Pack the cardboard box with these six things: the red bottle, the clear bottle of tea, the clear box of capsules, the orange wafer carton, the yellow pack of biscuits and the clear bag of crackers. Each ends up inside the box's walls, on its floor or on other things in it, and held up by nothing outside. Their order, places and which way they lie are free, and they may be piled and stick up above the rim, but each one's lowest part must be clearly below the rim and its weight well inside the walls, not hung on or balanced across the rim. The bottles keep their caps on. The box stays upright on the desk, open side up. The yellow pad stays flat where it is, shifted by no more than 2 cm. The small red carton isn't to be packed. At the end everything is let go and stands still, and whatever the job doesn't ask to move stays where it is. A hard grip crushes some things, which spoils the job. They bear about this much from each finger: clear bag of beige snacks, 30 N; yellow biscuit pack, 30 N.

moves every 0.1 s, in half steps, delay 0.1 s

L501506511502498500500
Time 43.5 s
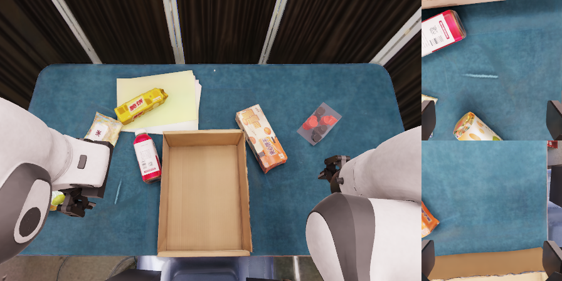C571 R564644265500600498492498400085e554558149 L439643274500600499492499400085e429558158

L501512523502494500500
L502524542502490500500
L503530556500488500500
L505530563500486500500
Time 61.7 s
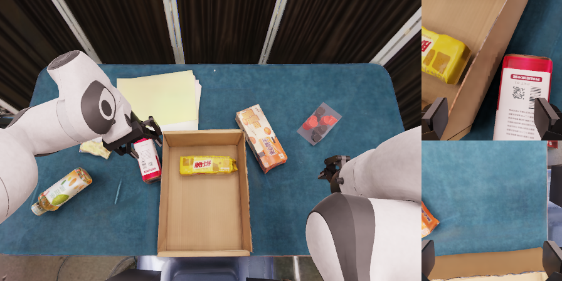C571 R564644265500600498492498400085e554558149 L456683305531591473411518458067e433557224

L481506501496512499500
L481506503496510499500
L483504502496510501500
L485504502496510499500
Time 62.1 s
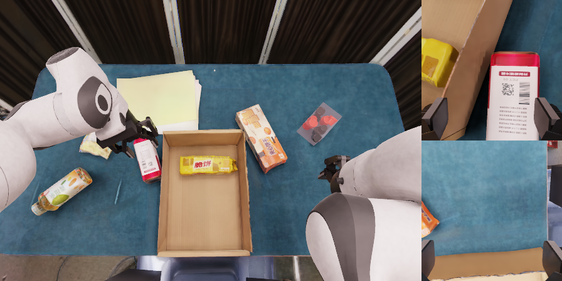C571 R564644265500600498492498400085e554558149 L453684305529590468408517465067e432558227

L487504503498508500500
L489504501
L496500499
hold
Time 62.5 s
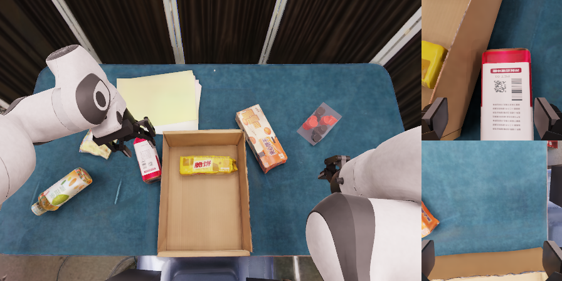C571 R564644265500600498492498400085e554558149 L451685306528590467407518468067e431559229

hold
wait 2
L497510503500500502511
L494520507500500500511
L492542515500500500507
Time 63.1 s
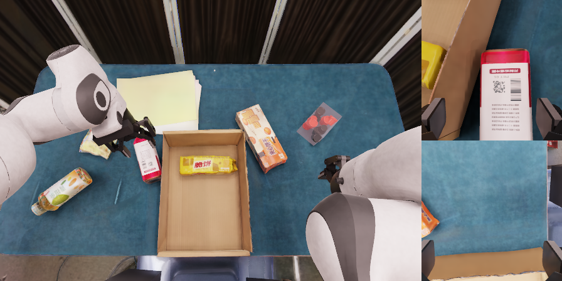C571 R564644265500600498492498400085e554558149 L451686306528590466407517468078e431560231

L489554518
L492560517
L495558513
L496532507
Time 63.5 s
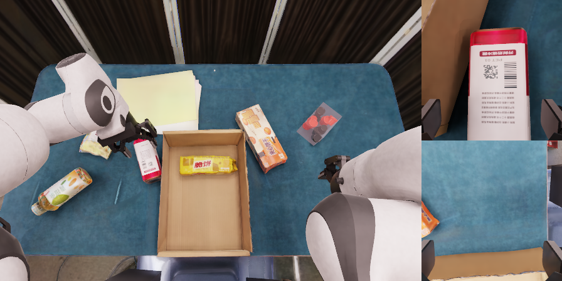C571 R564644265500600498492498400085e554558149 L449698309528590466407517468077e431563237

L499528506
L499528504
L500540502
L501526502
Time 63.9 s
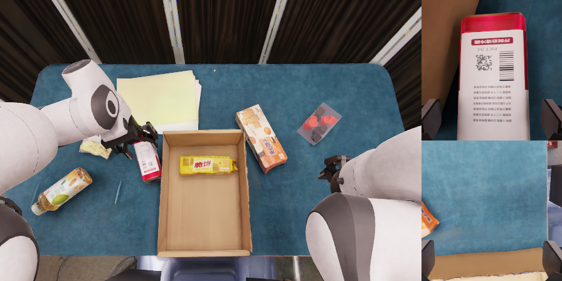C571 R564644265500600498492498400085e554558149 L449703309528590466407517468077e430566241

L501514504
L501512504
L500522500
L501522502
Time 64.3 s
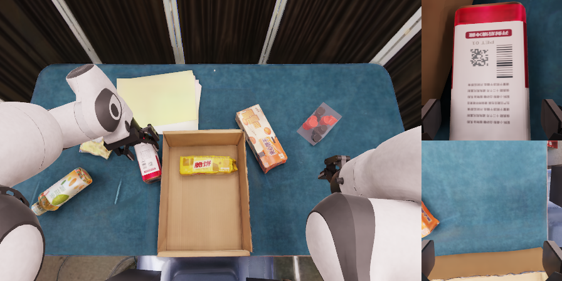C571 R564644265500600498492498400085e554558149 L449707309528590466407517468077e430568243

L501516502
L501514504
L501516502
L501512502
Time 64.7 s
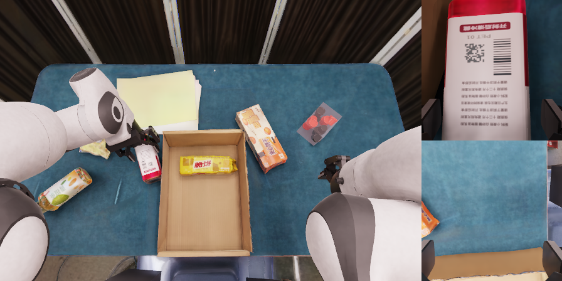C571 R564644265500600498492498400085e554558149 L449710309528590466407517468077e430569245

L501504502
hold
hold
hold
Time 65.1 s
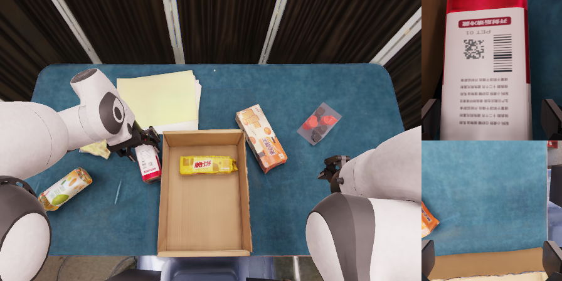C571 R564644265500600498492498400085e554558149 L449711309528590466407517468077e430570246

hold
L500502500500502500468
L500502500500502500468
L500500500500500500472
L498500500500500500481
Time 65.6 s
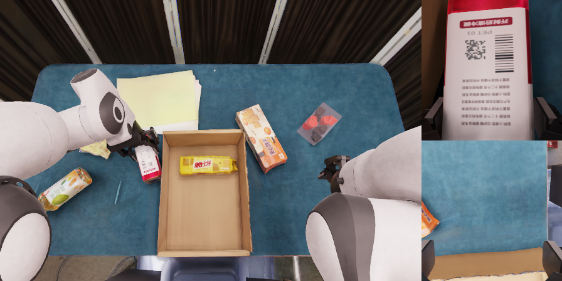C571 R564644265500600498492498400085e554558149 L449711309528590466407517469062e430570246

L498502500500500500483
L498502500500500500483
L498502500500500500484
hold
L492482500
L486464499
L484420498
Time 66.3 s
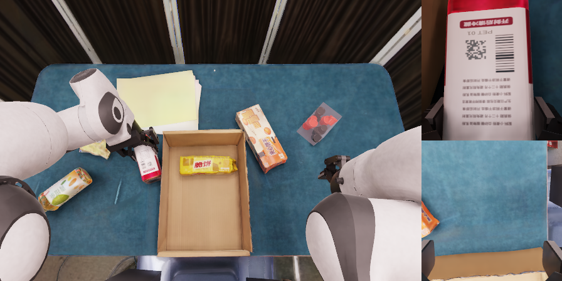C571 R564644265500600498492498400085e554558149 L447709309528590466407517469061e430568243

L488388499
L496376499
L500384498
L511390499
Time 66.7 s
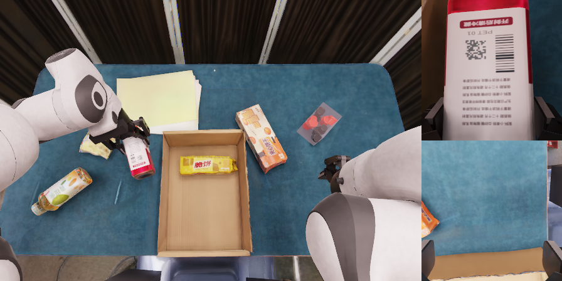C571 R564644265500600498492498400085e554558149 L446687309528590467407517469061e430561232

L516388500
L534408488500486500490
L547432477500474500490
L556472464500468500490
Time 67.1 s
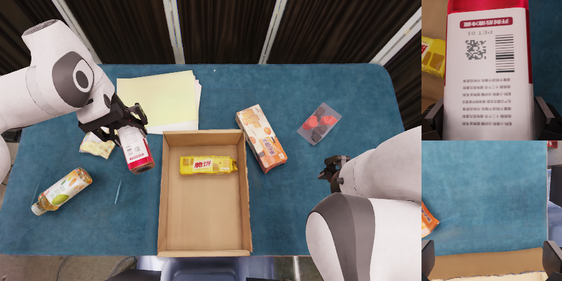C571 R564644265500600498492498400085e554558149 L451669307531590469410517460061e431556221

L554492466500466500490
L551504467498464501490
L549502467497464505490
L547496470496468507490
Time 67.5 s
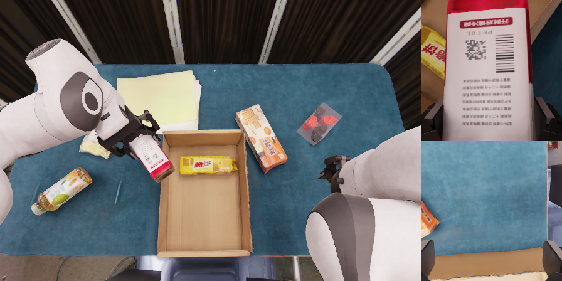C571 R564644265500600498492498400085e554558149 L461670300535590476423513437061e433553212

L543496476497472505490
L531496481498478501490
L516496492500488500490
L516492492500490500490
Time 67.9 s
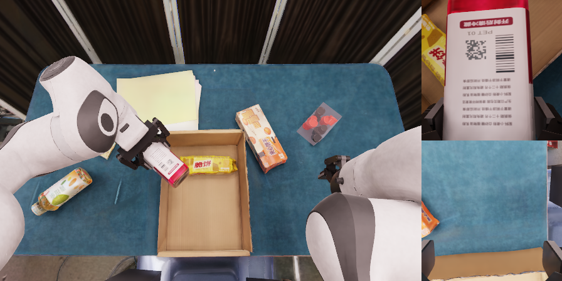C571 R564644265500600498492498400085e554558149 L467671296536591480434510426061e435551207

L519492490498488501490
L521494489498488501490
L519494490500490500490
L514492493500492500490
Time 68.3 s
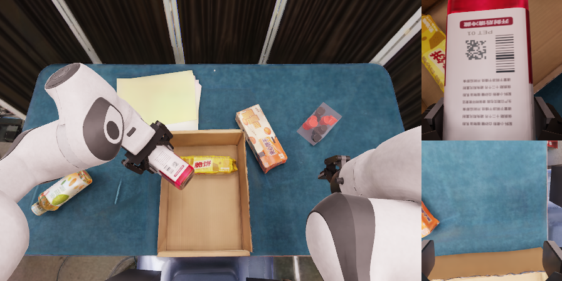C571 R564644265500600498492498400085e554558149 L470671294536591481440507420061e435551205

L516492492498490500490
L518492492498490500490
L513492497
L507492498
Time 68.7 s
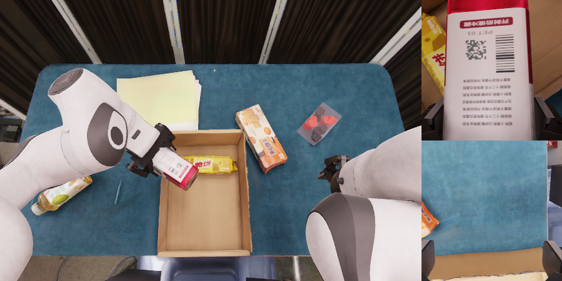C571 R564644265500600498492498400085e554558149 L472671293537591482445506417061e436551203

L504490501
L504490501
L504490501
L504490501
L504494501
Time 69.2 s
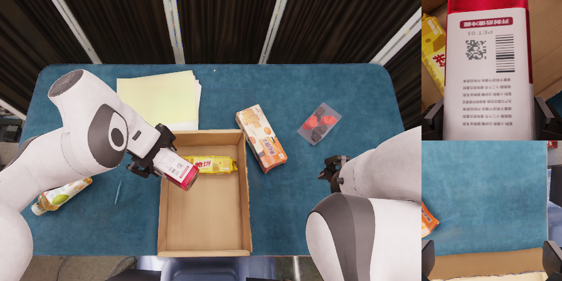C571 R564644265500600498492498400085e554558149 L472671293537591483445507417061e436551203

L502498499
hold
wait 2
L509500496500494502490
L517502490497488503490
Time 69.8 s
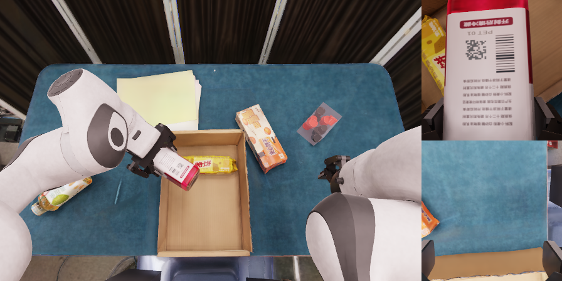C571 R564644265500600498492498400085e554558149 L473670293538591482446506416061e436551202

L530504479497478503490
L538508470495470503490
L541508467497468503490
L541506469497468503490
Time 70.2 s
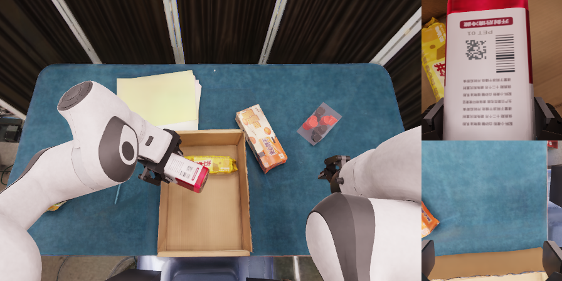C571 R564644265500600498492498400085e554558149 L481671287539591486464501407061e437550197

L540504473498468501490
L538502470500468500490
L540504471502468500490
L540504471501468502490
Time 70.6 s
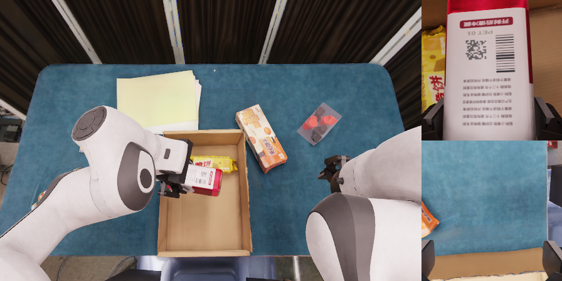C571 R564644265500600498492498400085e554558149 L489672281541591495488500401061e438550190

L531522477500476502490
L520536486502482500490
L505552497502490500490
L501554502
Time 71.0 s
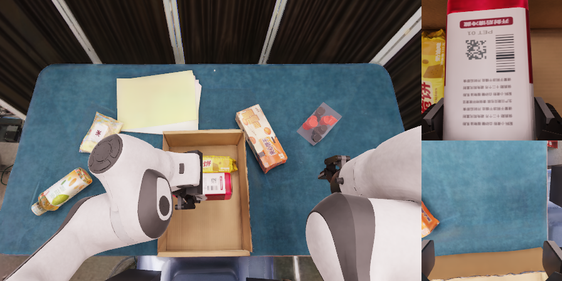C571 R564644265500600498492498400085e554558149 L494678277541591500502499400061e439551190

L499552504
L497550505
L498552501
L499552504
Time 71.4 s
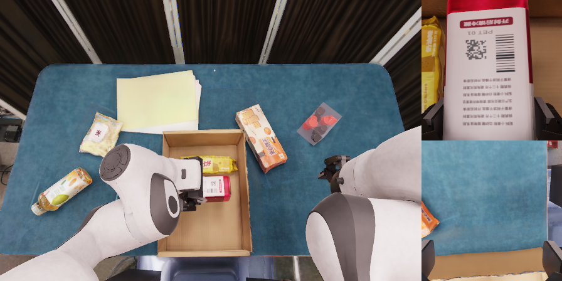C571 R564644265500600498492498400085e554558149 L494689277540591500502499400061e441551201

L499552504
L499552504
L500548502
L500540502
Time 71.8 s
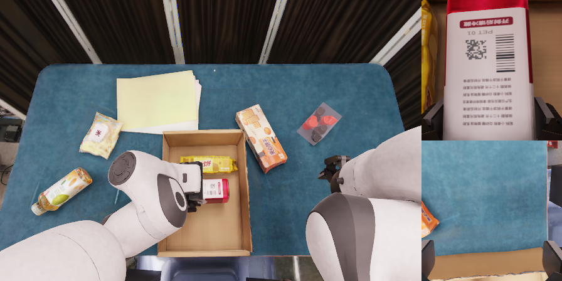C571 R564644265500600498492498400085e554558149 L494700277541591500502499400061e444553212

L499530504
L500516502
L500514502
L500514500
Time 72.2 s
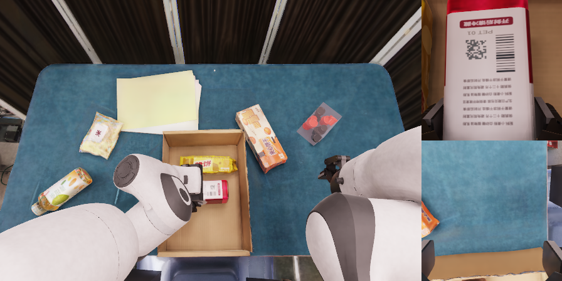C571 R564644265500600498492498400085e554558149 L494704278541591500502499400061e445556219

L498520500
L498518500
L498514501
L498514501
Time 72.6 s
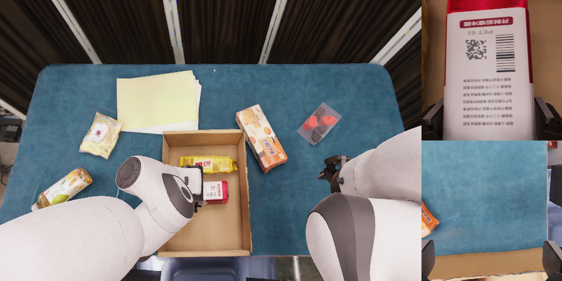C571 R564644265500600498492498400085e554558149 L494707278541591500502499400061e446557222

L498516500
L498510500
hold
hold
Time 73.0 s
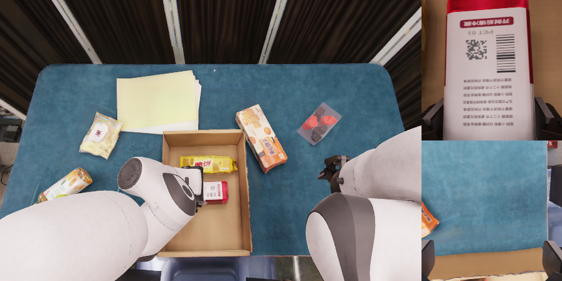C571 R564644265500600498492498400085e554558149 L494709278541591500502499400061e447558224

hold
hold
hold
hold
L498500500500500500514
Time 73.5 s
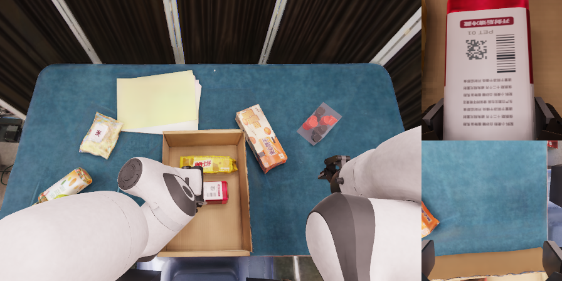C571 R564644265500600498492498400085e554558149 L494709278541591500502500400061e447558224

L498500500500500500510
L498500500500500500510
hold
hold
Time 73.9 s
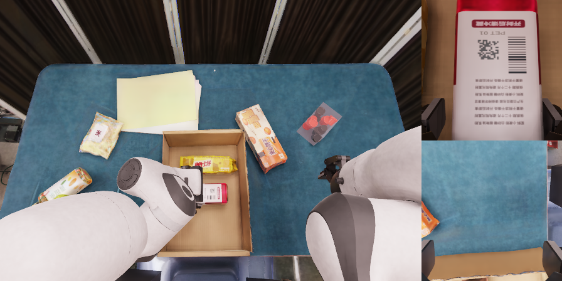C571 R564644265500600498492498400085e554558149 L494709278541591501502500400070e446557223

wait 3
L500480500
L500458500
L485420501500498502500
L473398500
